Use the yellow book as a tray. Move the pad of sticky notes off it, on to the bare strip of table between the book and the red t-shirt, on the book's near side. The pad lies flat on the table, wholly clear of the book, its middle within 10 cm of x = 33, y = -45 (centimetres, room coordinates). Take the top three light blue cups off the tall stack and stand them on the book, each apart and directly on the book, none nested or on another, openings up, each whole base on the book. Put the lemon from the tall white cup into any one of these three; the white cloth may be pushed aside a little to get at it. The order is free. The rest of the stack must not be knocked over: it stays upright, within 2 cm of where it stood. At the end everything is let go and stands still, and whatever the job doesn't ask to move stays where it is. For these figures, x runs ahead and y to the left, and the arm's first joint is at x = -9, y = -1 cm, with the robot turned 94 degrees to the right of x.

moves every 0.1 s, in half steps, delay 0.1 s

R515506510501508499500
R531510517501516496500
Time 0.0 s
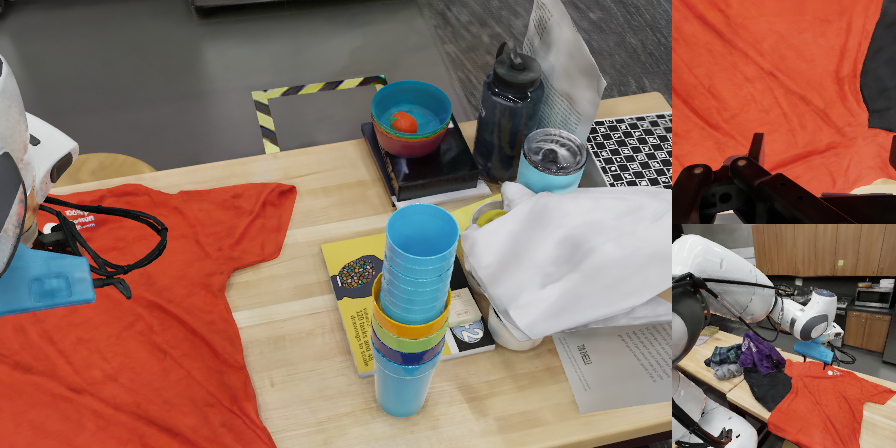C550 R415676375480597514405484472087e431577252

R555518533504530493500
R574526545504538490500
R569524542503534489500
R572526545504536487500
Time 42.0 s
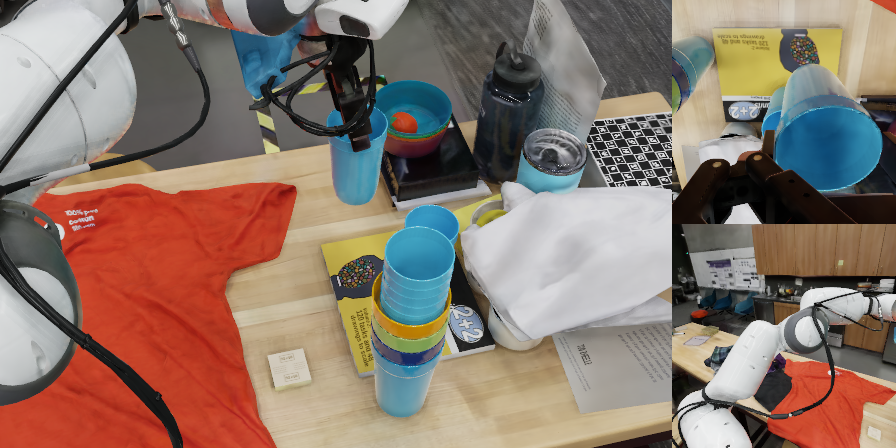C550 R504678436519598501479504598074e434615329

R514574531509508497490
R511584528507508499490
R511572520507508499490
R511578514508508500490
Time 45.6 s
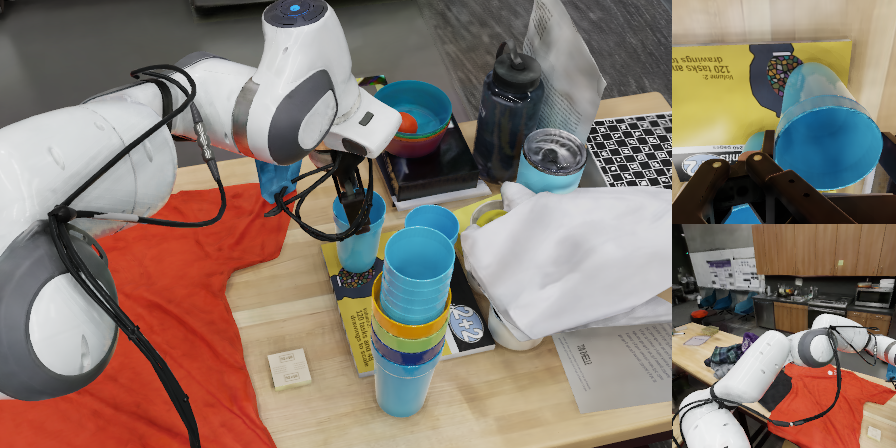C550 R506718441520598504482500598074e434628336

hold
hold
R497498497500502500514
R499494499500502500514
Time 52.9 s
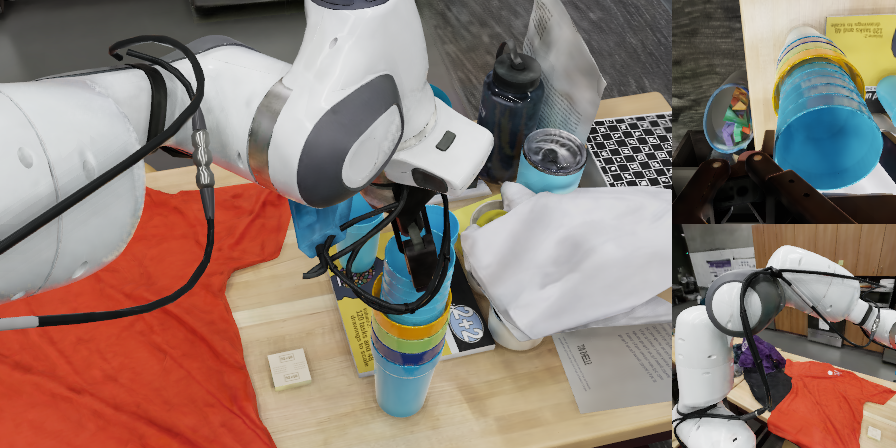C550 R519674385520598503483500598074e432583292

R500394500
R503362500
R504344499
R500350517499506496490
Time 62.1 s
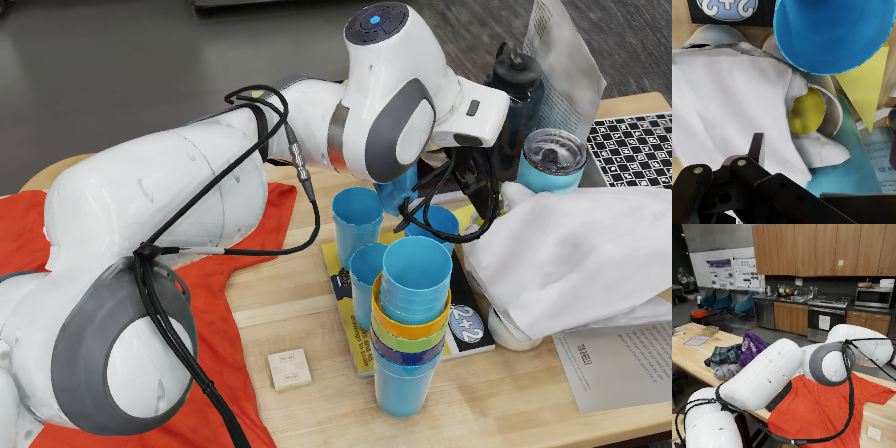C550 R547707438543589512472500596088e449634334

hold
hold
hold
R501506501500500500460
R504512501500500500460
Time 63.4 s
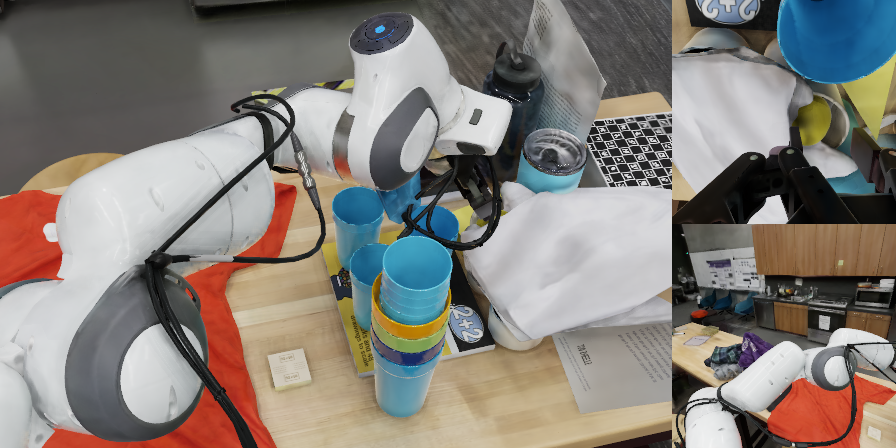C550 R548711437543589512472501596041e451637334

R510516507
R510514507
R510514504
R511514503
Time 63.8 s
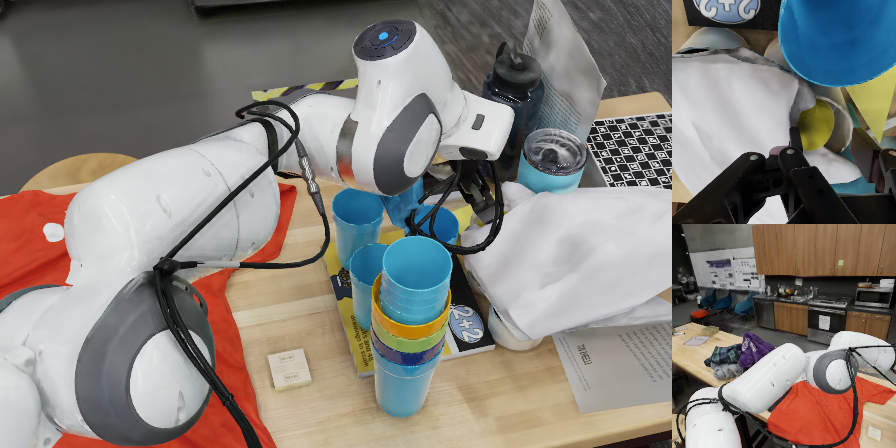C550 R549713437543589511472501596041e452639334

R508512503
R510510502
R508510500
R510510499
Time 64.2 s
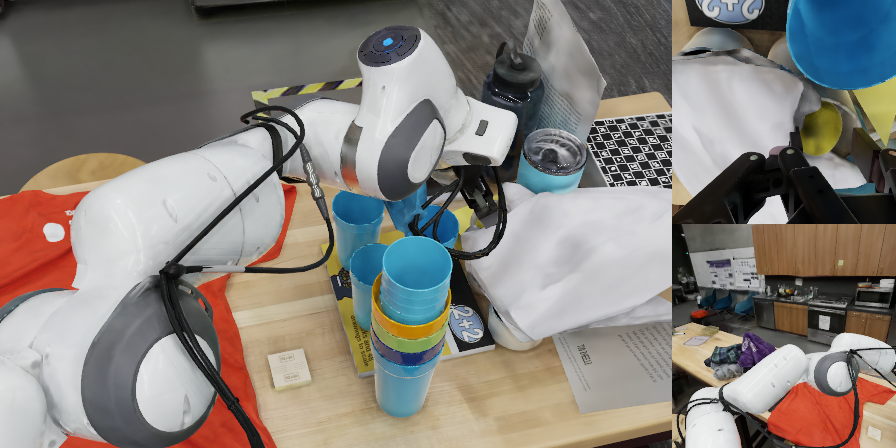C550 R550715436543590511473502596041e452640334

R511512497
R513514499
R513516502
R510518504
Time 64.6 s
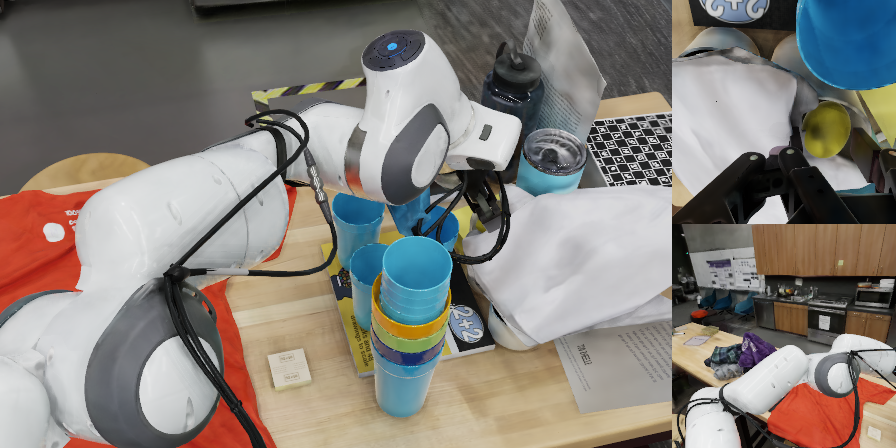C550 R552716435543590510473502596041e453640334

R510518507
R508514509
R507508510
R506504511
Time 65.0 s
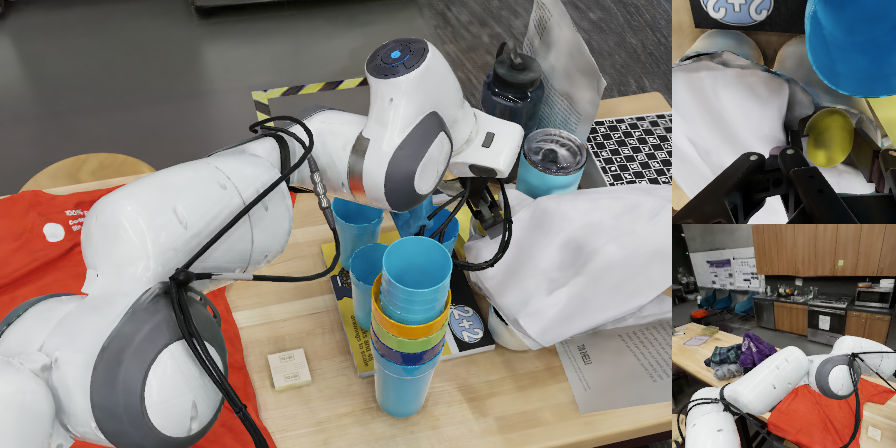C550 R552718435543590510473502596041e454641334

R506502511
R506500511
R504502510
R501502507
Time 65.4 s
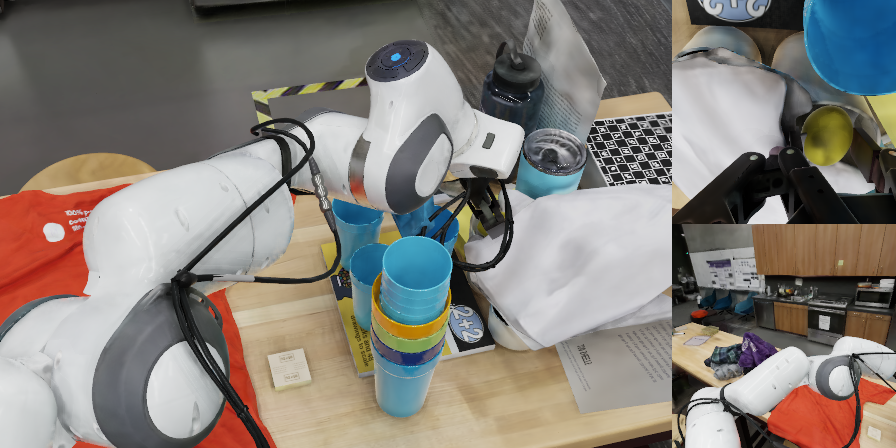C550 R553718436544589511473501596041e454642334

R500502506
hold
hold
hold
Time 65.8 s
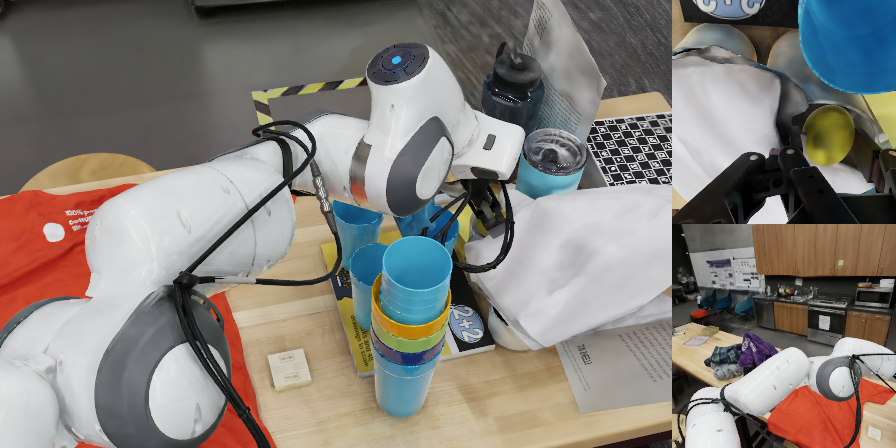C550 R553719436544589513472500596041e454642334

hold
hold
R499500499500500500460
R499500499500500500460
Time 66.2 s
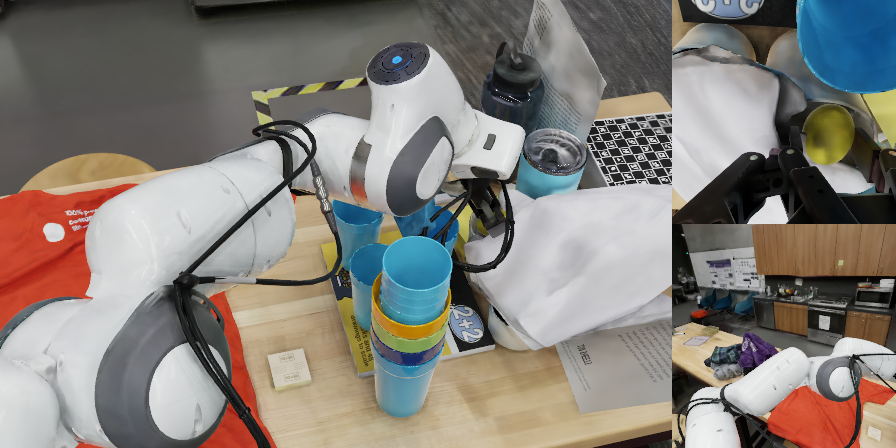C550 R553719436543589513472500596038e454642334

R499500499500500500462
R499500499500500500464
R500500497500500500464
R500500497500500500464
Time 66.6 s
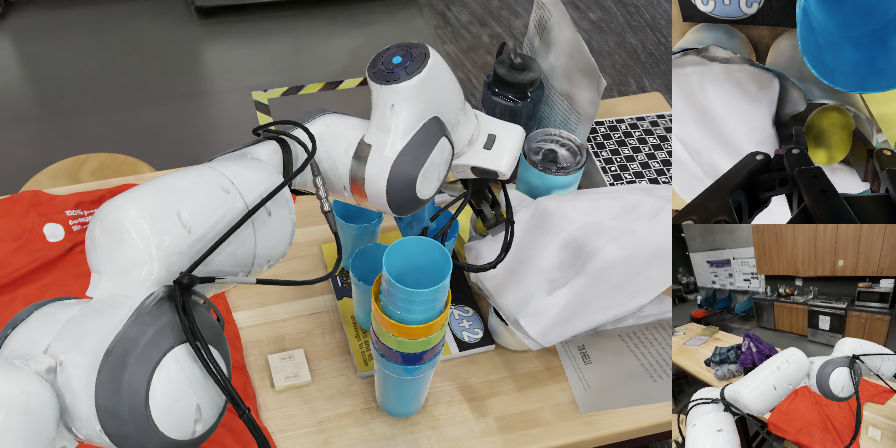C550 R553718437544589513472500596035e454642334

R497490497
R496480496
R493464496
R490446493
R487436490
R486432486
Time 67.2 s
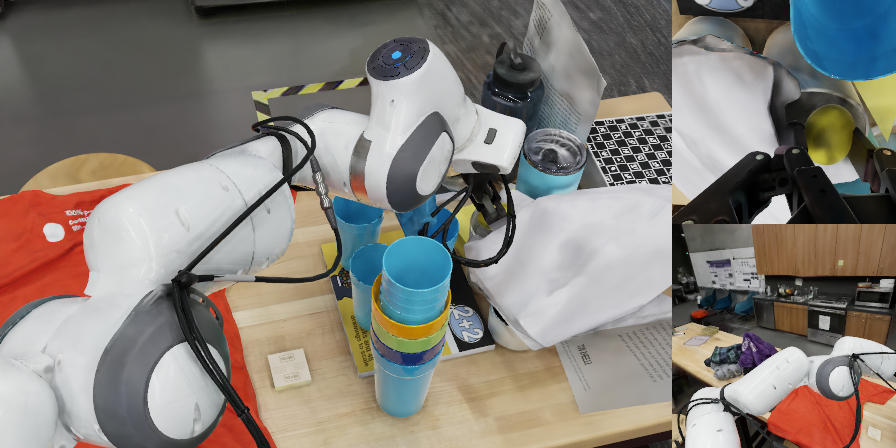C550 R553715438544589515471498596035e454641334

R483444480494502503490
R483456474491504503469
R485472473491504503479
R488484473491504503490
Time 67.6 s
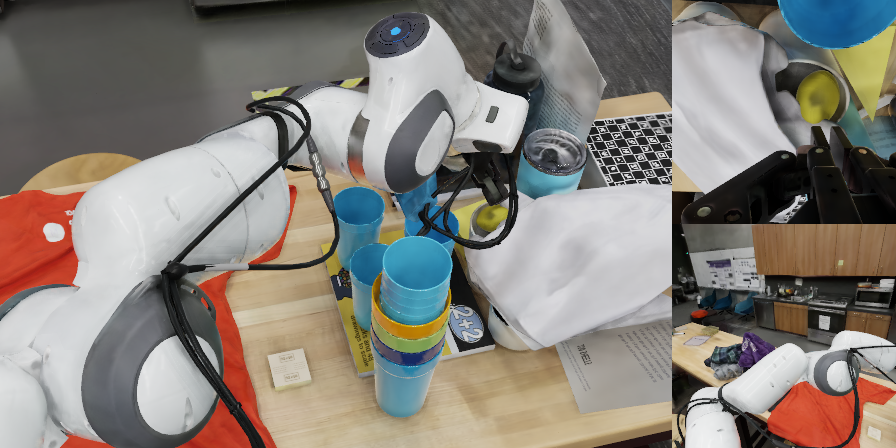C550 R553708439544588516471497596005e453638333

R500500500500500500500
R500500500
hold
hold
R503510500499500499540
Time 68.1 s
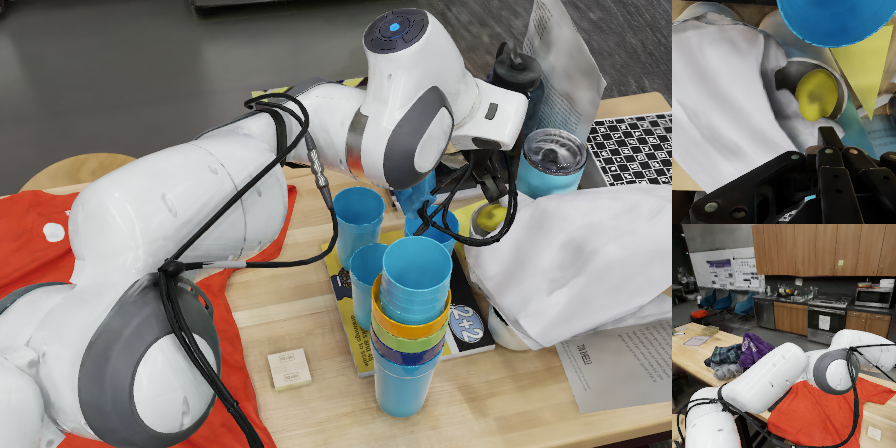C550 R552707439544588516471497596000e453637333

R506518497499500499540
R506518497499500499538
R507520499497500497528
R509518497497502497518
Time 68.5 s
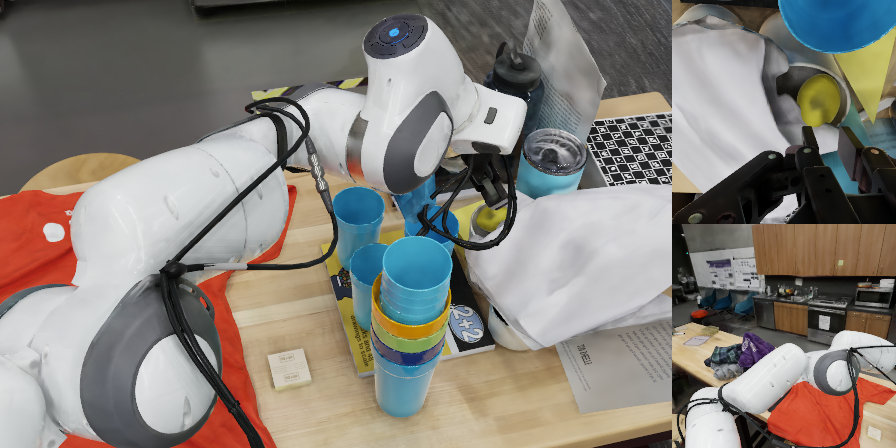C550 R552710439544588516471498596032e453638333

R510518499497502497508
R511512500
R511512500
R513512499497502497500
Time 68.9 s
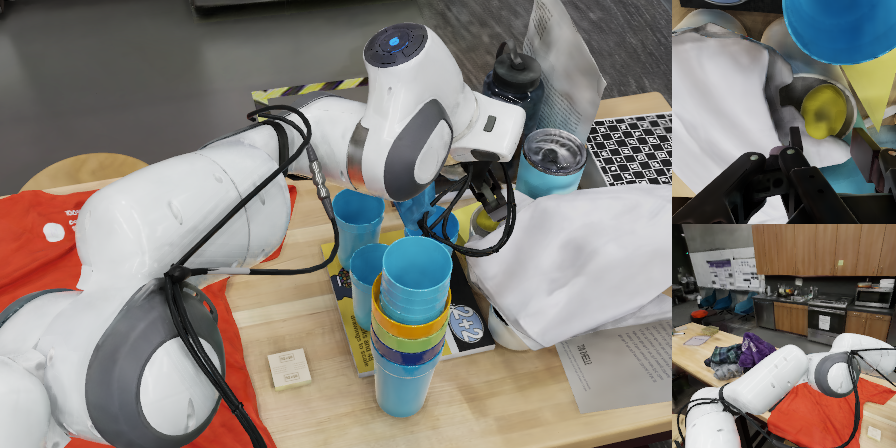C550 R553713438544588515471499596041e453640334

R511512500
R511508500
R508504500
R506500500
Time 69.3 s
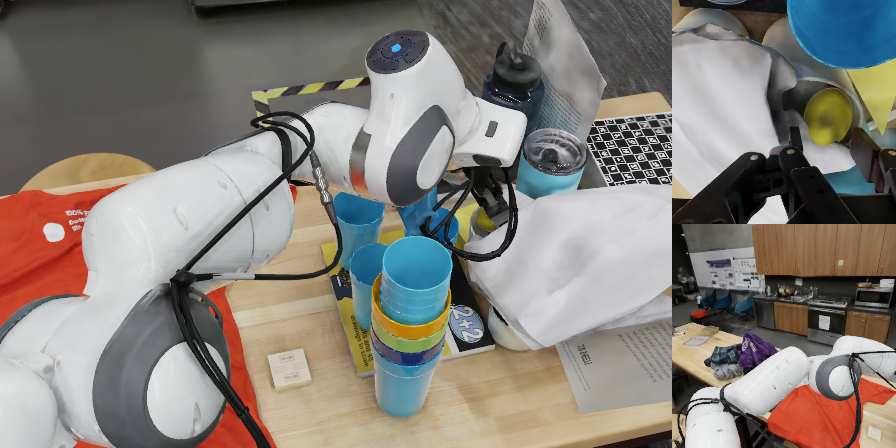C550 R554714438544588515470499595041e454641334

R504496501
R503496500
R504496499
R503498497
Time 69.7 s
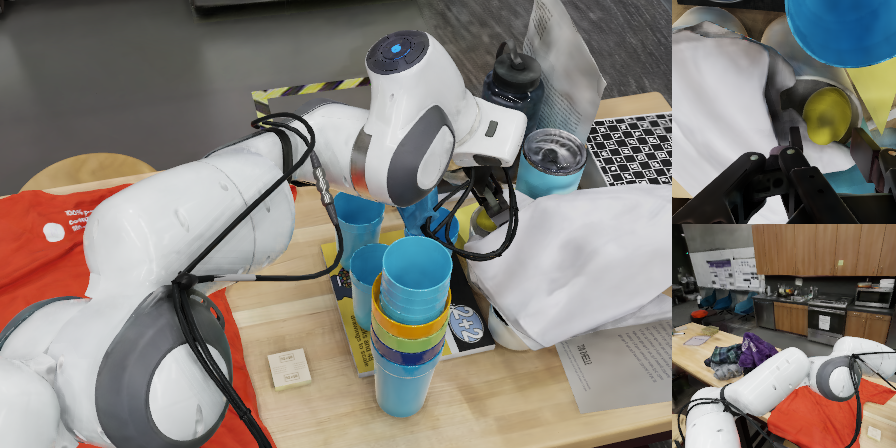C550 R554714439545588515470499595041e454642334

R504500496
R501500496
R501500496
hold
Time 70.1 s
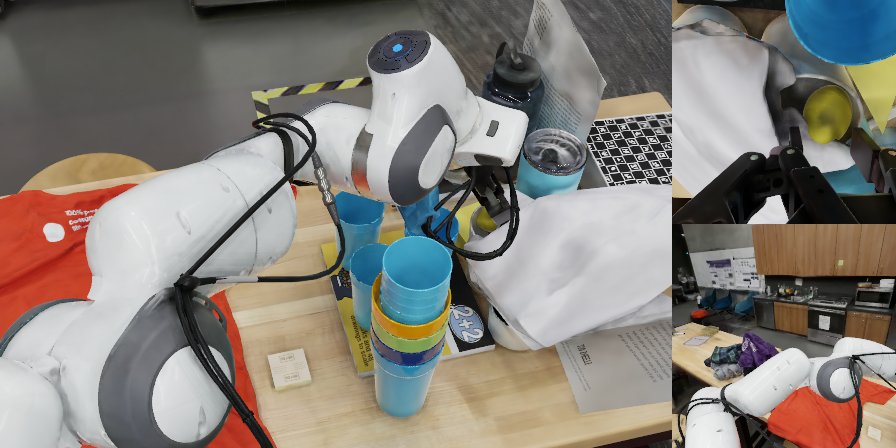C550 R554714439545588514471499596041e455643334

hold
hold
hold
hold
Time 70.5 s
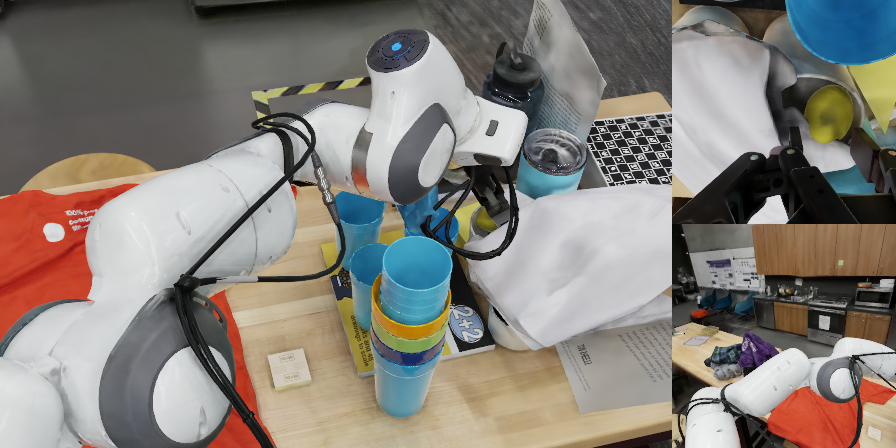C550 R554714438545588514471500596041e455643334

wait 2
R499504499
R499508499
R499510499
R499514499
R499514499
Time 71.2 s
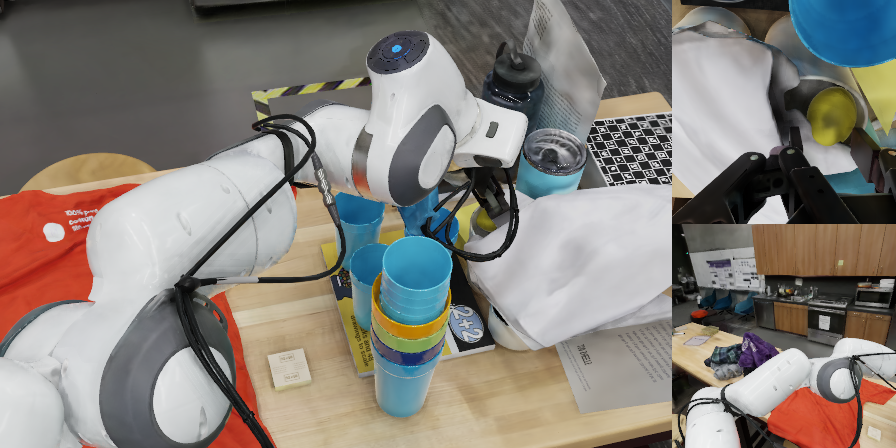C550 R554715438545588513471500596041e455643334

R499514499
R499514499
R499514499
R500514500
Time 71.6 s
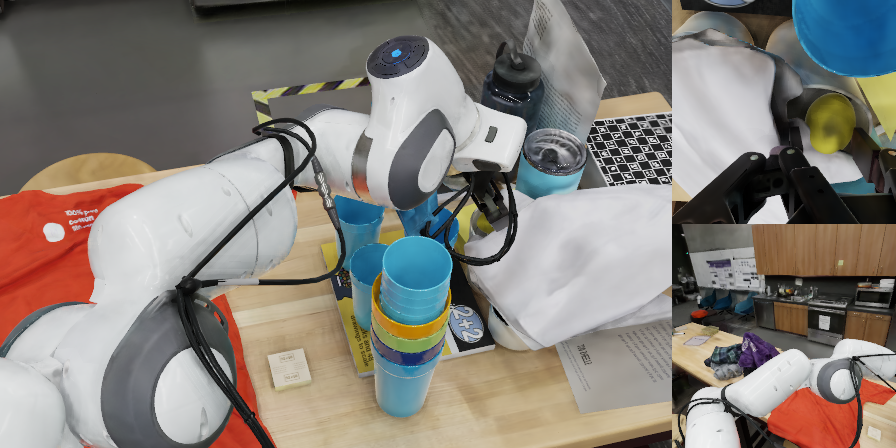C550 R554717437545588512472501596041e455644334

R500514500
R500510500
R501506501
R501504501
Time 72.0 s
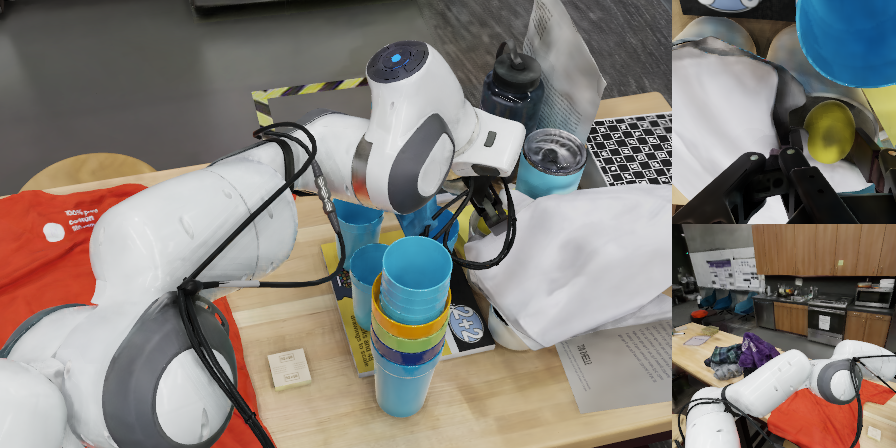C550 R554719437545589512472501596041e455645334

hold
hold
hold
hold
hold
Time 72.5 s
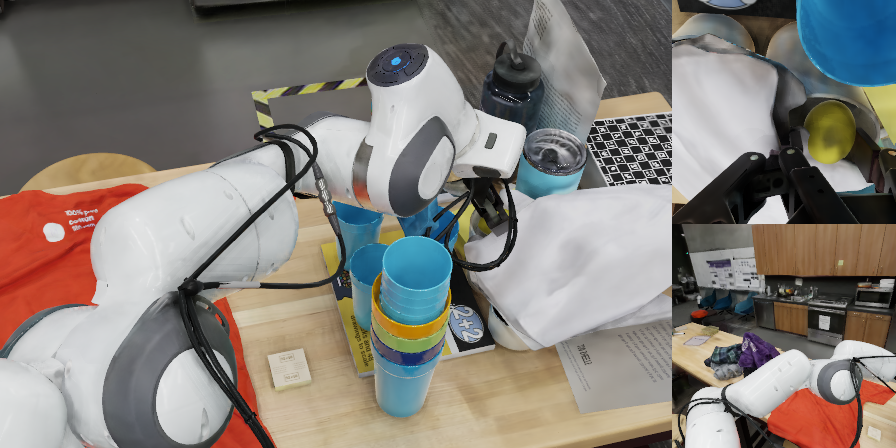C550 R555719437546588513472500596041e455645334

R494500500
R494498500
R494496500
R496494499
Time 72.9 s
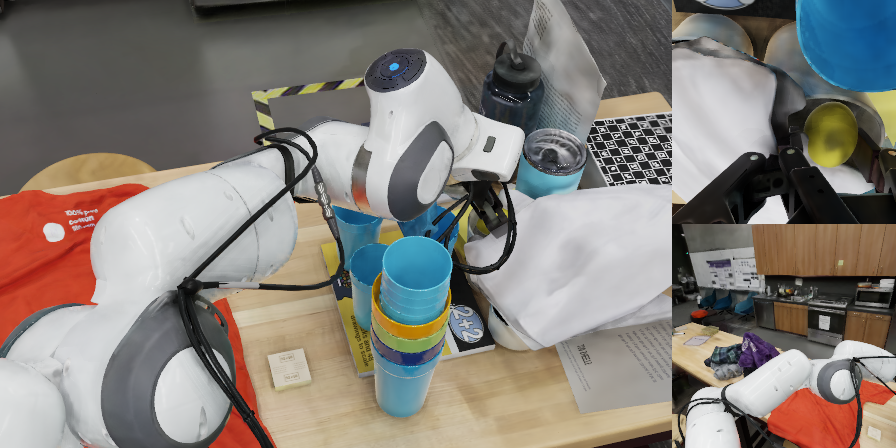C550 R554720438546588514471500596041e455644334

R497494497
R499494496
R499496499
hold
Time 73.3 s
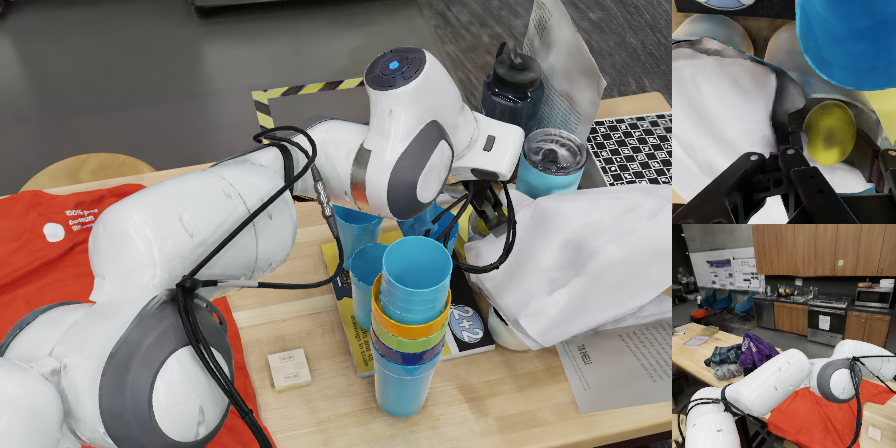C550 R554719437546588514471500596041e454644334

hold
hold
hold
R499502499500500500460
R499502499500500500460
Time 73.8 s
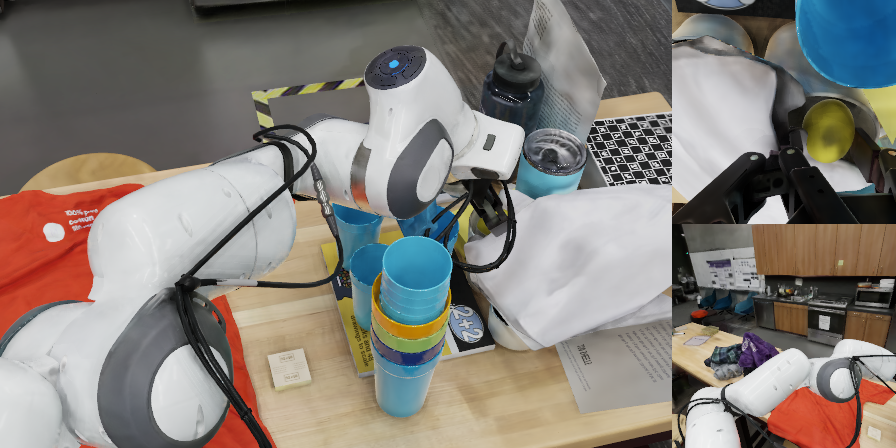C550 R554719437546588514471500596038e454644334

R499502499500500500462
R500500500500500500464
R500500500500500500465
R500500500500500500465
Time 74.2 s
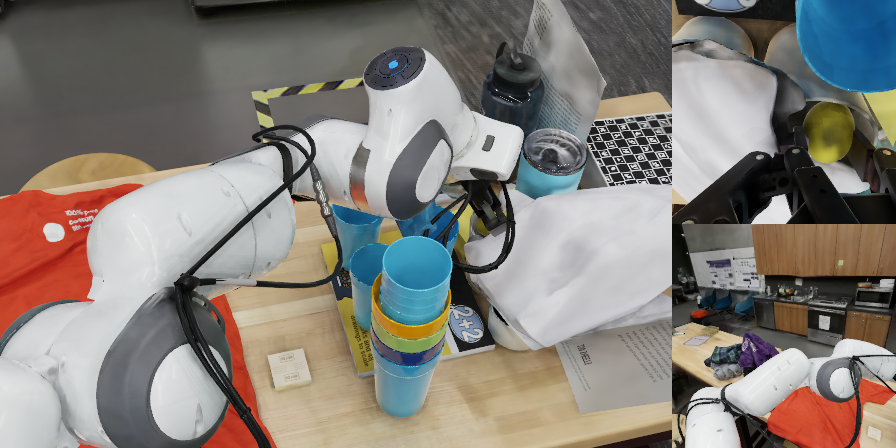C550 R554719437546588513471500596035e454643334

R500488500
R499476499
R496462499
R493452496
R492448494
R492448491
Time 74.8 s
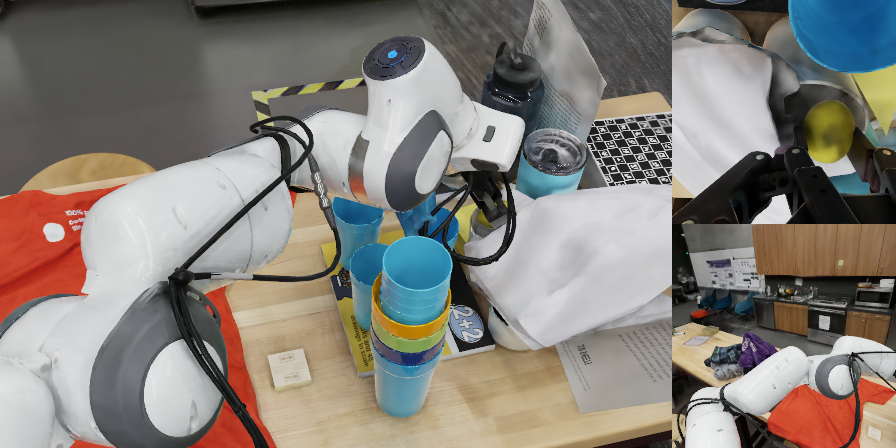C550 R554713438546588515472499596035e453640334

R492456489
R493462487
R494478489494498500490
R497488489494498500490
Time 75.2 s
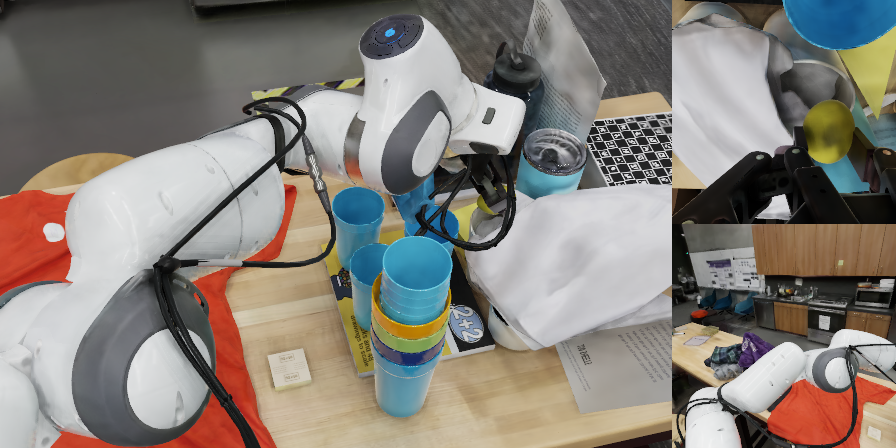C550 R553707438546588515473498596035e452636333

R499496490494498500490
R500500492494498500490
R502498493494498500490
R502498493494498500490
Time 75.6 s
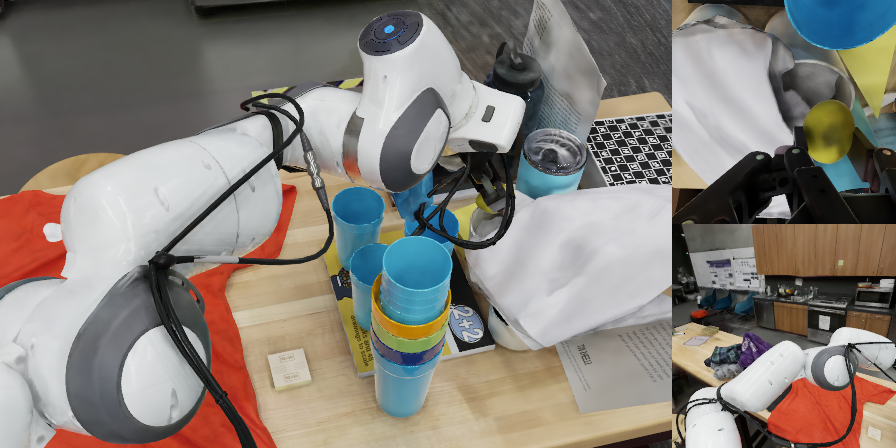C550 R552707437545588515473498596035e451635333

R501496496494496500490
R501496499
R503496500
R503496503
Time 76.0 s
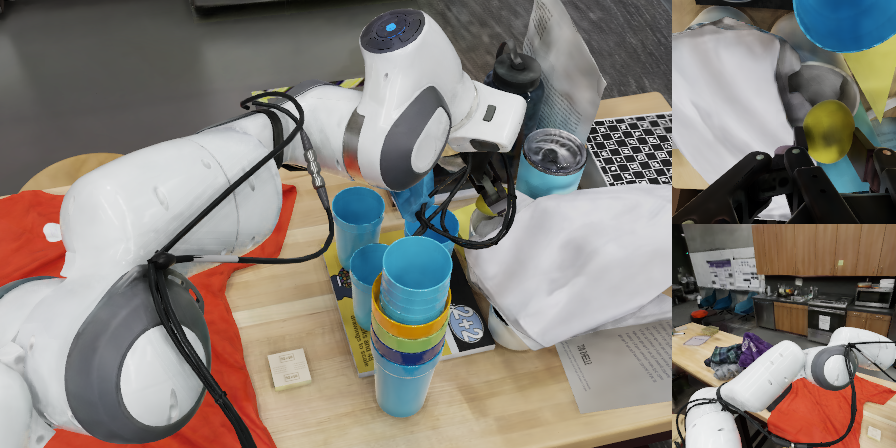C550 R552707436545588513472500596035e451635333

R503498503
R503500503
R503500503
R503502503
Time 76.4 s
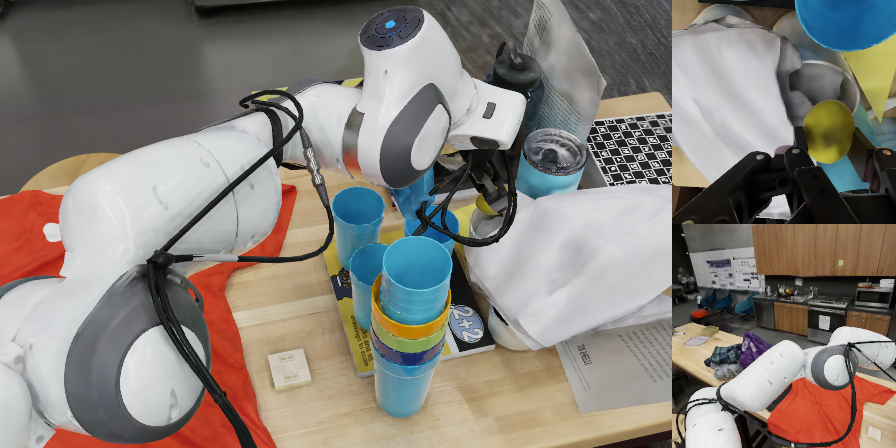C550 R552706436545588513471500596035e451635333

R503502503
R503502503
R504504501
R504504501
R503504503
R501504504
R500504503
R500504503
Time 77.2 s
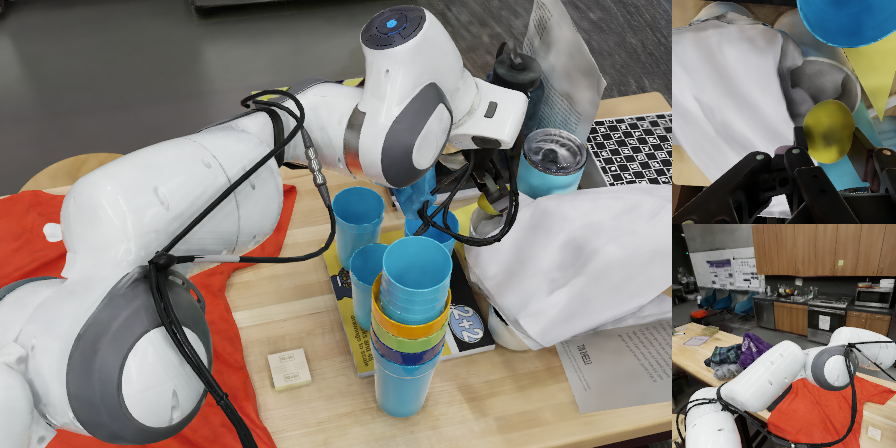C550 R553706436545588513471501596035e452635333

hold
hold
hold
hold
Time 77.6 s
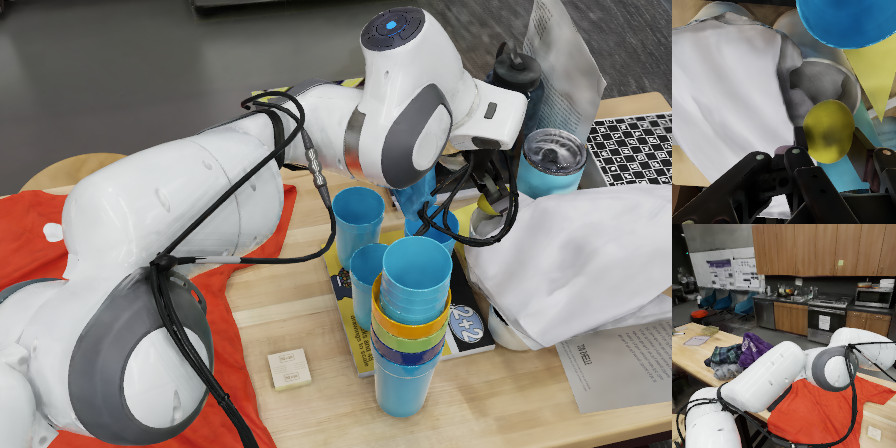C550 R553707436545588513471501596035e452636333

hold
R482496501500500503490
R466490502500500508490
R438484505497500517490
R414476503495502524490
R414472503495502524490
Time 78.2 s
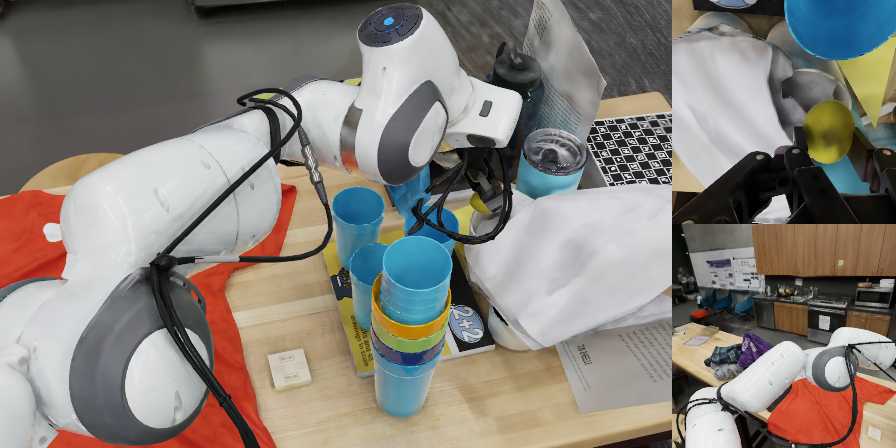C550 R549707438542590513471500596035e451635333

R404472502497502525490
R397478500497502528490
R390484499495502532490
R415490496497502525490
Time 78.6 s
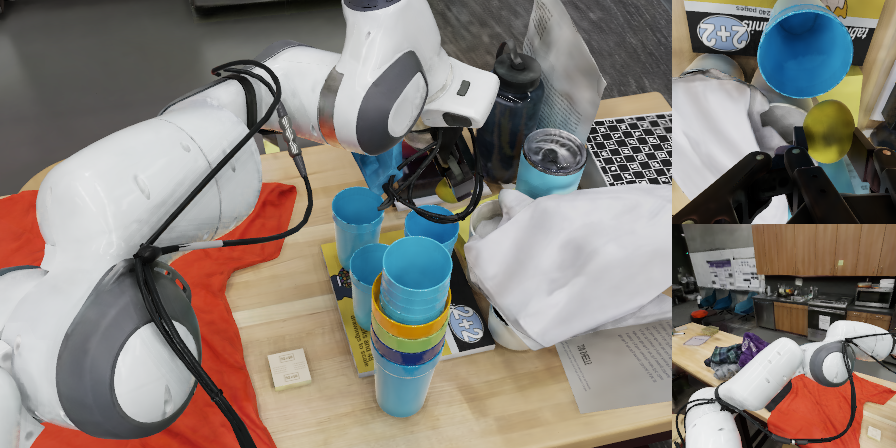C550 R537703439533594510470500595035e449632333

R412494496497502525490
R408498497497502528490
R400502497495502530490
R418500499498502524490
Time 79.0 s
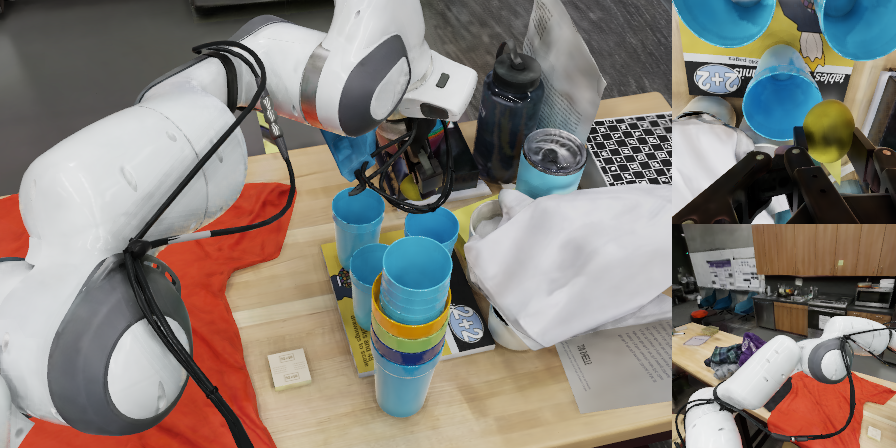C550 R524703440520598507470499595035e448629333

R426500499498502521490
R434502498498504518490
R438502496498504518490
R442502498497504517490
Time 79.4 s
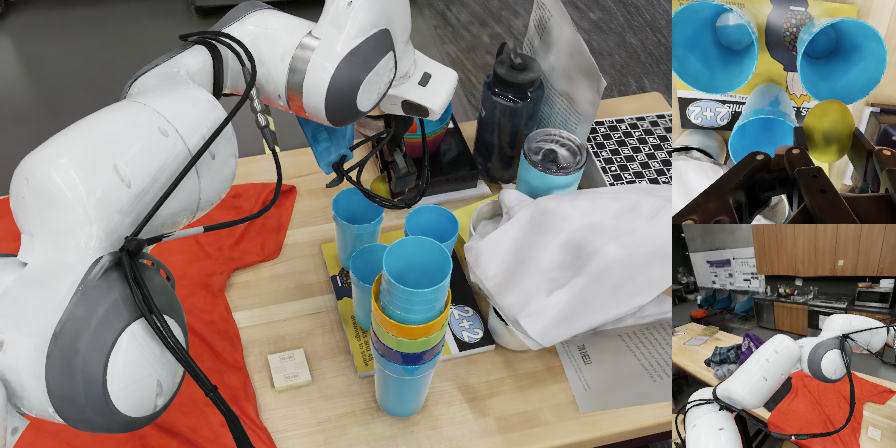C550 R516704440512599506469498595035e447629333

R449500496498504516490
R458498497498504513490
R462500498500506511490
R463500497500506511490
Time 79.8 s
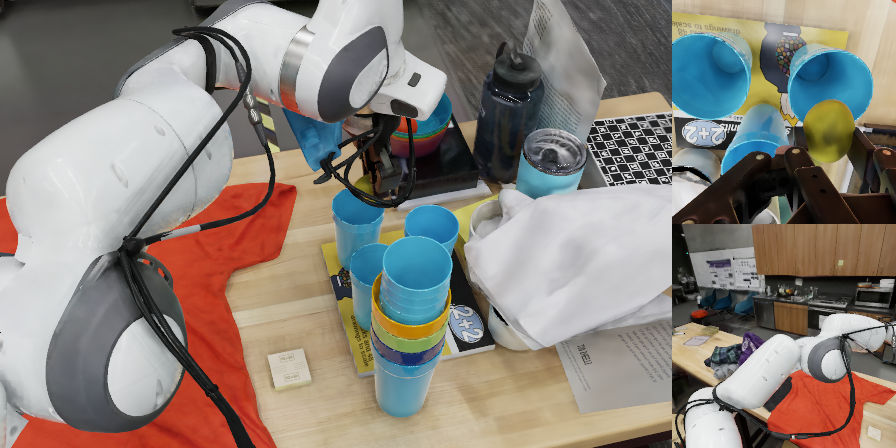C550 R511705440508600505469498595035e446629333

R463500497500506511490
R463500497500506511490
R466500497501506510490
R472498497500506508490
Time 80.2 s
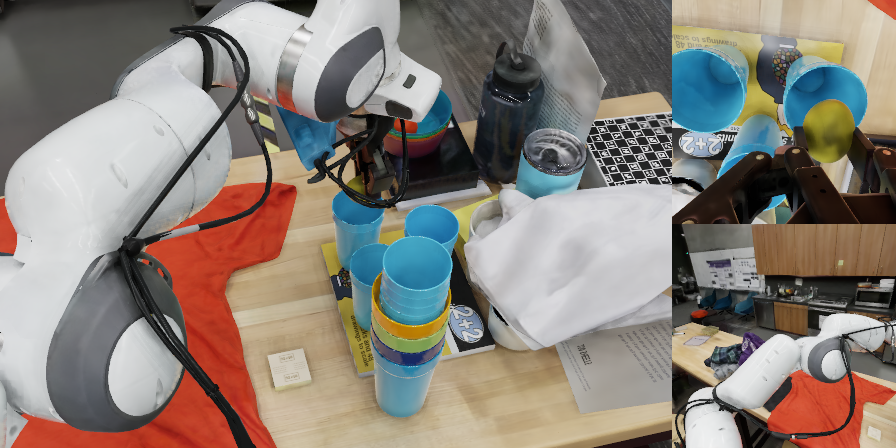C550 R508706441505600504469498595035e446629333

R476496495501506507490
R479496495500506506490
R479496495500506506490
R479496495500506506490
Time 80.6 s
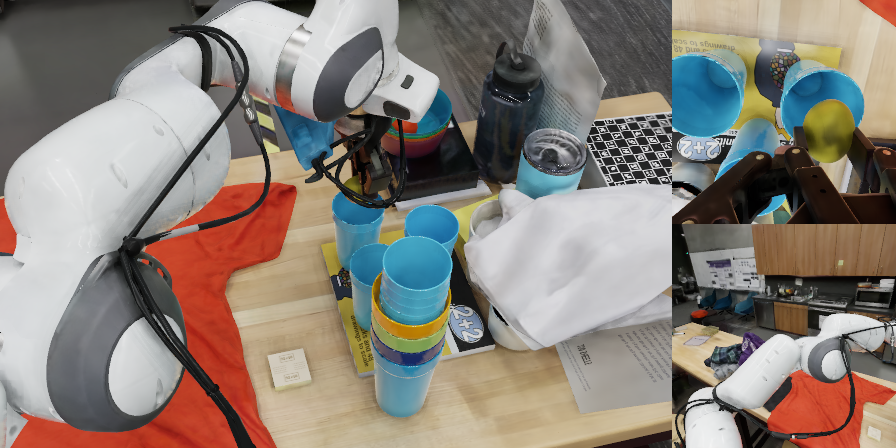C550 R508706441505600504469497595035e446629333

R483496494500504506490
R487496493
R494498491
R499500493
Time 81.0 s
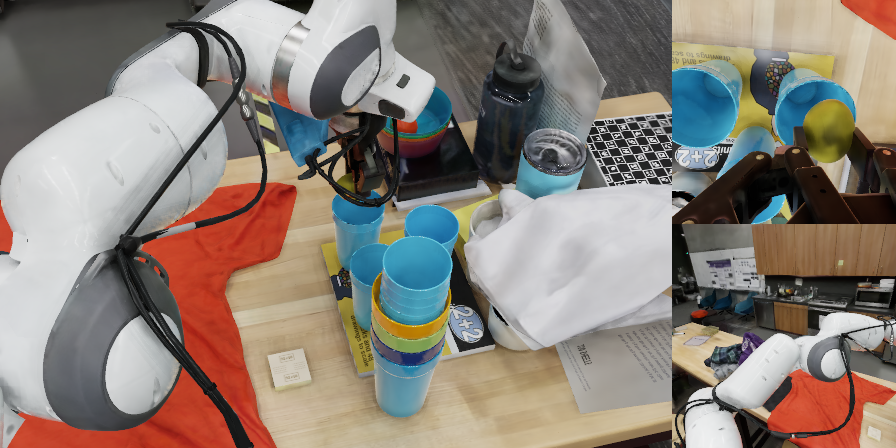C550 R506705441503600505471496596035e446628333

R500502494
R501502496
hold
hold
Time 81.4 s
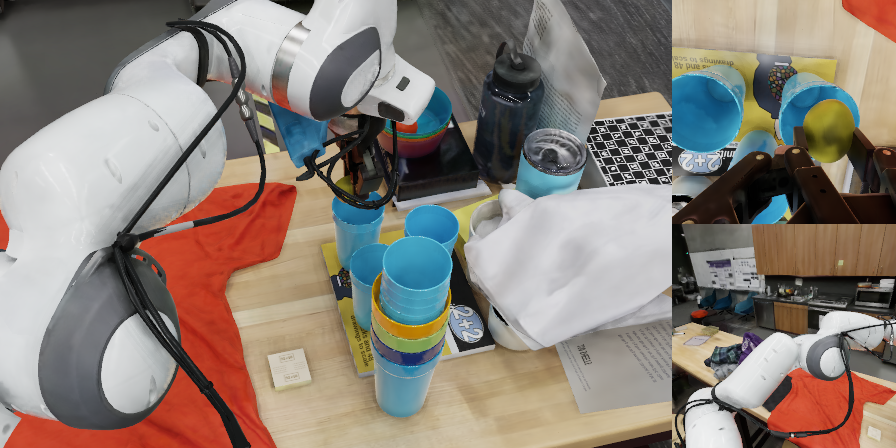C550 R505705440502600504471497596035e445627333

R504500501
R504500504
R503500503
R503500503
